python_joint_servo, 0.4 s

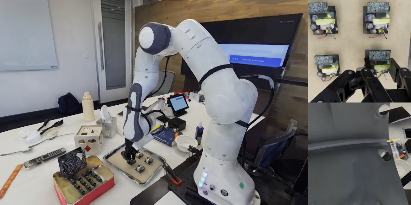R joints 5 46 1 -135 -8 180 3, 436 61 38, -3 1 -100, -16 99 1, 34. Camera -131 487 664, 65 -68 -35, -70 -71 6
arm.servo_j([0.081, 0.800, 0.016, -2.364, -0.137, 3.150, 0.049])
arm.gripper.move(0.034)

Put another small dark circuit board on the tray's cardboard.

arm.servo_j([0.092, 0.841, 0.007, -2.319, -0.132, 3.170, 0.048])
arm.gripper.move(0.000)
